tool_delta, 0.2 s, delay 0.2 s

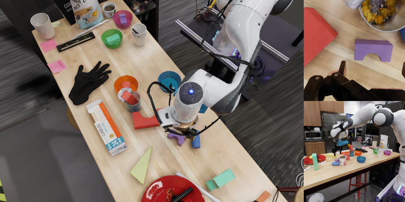R 103 886 301, -3 100 -1, 82 2 -57, 88. Camera 976, 0 89 45, 100 0 0

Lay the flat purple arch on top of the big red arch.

R502507510499504503501
